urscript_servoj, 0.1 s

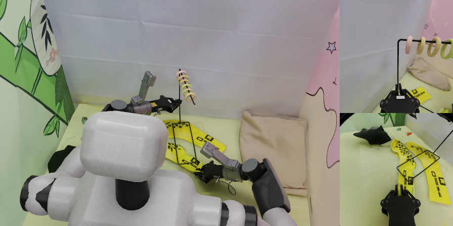R joints 1 42 -20 -94 9 15 53, 385 -128 24, 26 72 -64, 94 -34 0, 9. L joints -33 13 30 -65 -24 18 -32, 619 -19 153, 59 -76 -28, -76 -64 14, 4. Camera -360 -133 1241, 64 10 -76, 15 -99 0
servoj([0.0132, 0.7339, -0.3460, -1.6441, 0.1507, 0.2586, 0.9304]) # right
rq_move(223) # right
servoj([-0.5681, 0.2198, 0.5156, -1.1416, -0.4214, 0.3084, -0.5552]) # left
rq_move(240) # left

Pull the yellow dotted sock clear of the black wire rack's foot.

rq_move(255) # right
servoj([-0.5655, 0.2254, 0.5098, -1.1580, -0.4257, 0.3177, -0.5545]) # left
rq_move(255) # left
